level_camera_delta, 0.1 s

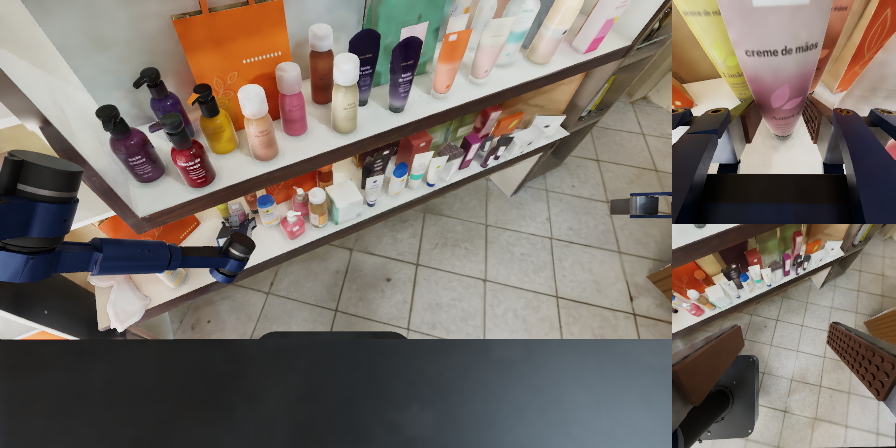R 442 372 263, 3 84 55, 100 -3 -1, 75. L -300 868 563, -14 56 81, 98 0 17, 38. Base. Camera 925, 1 85 53, 100 -1 0

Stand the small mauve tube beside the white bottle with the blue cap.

R500500500500500500500 L500500500500500500494 B500500500
